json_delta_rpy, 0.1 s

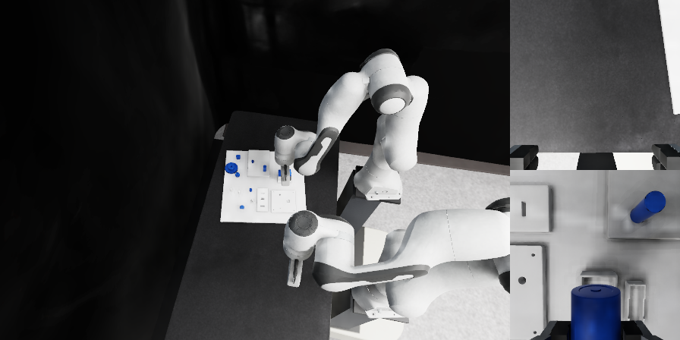R 402 -194 78, -7 1 -100, 17 -99 -2, 32. L 324 256 301, -4 0 -100, 0 -100 0, 78. Camera 400 562 1298, 10 -52 -85, -98 -18 0

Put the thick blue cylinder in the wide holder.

{"right": {"position": {"x": 0.1, "y": -0.1, "z": -1.0}, "grip": 0.00}}
